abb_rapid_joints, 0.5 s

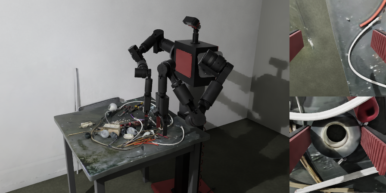R joints -11 107 37 -41 53 89 93, 342 122 15, 7 1 -100, -34 -94 -4, 64. L joints 50 72 -95 -113 -49 142 -49, 372 453 132, -1 -3 -100, -3 -100 3, 86. Camera 939 1739 850, -32 -88 -34, -94 34 0
T_ROB_R: MoveAbsJ [-10.5,107.3,37.0,-40.7,52.8,88.6,93.2], vmax, fine, tool0;
T_ROB_R: g_MoveTo 64.2;
T_ROB_L: MoveAbsJ [50.4,72.4,-95.3,-112.9,-49.1,141.6,-49.3], vmax, fine, tool0;
T_ROB_L: g_MoveTo 85.6;

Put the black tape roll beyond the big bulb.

T_ROB_R: g_MoveTo 56.2;
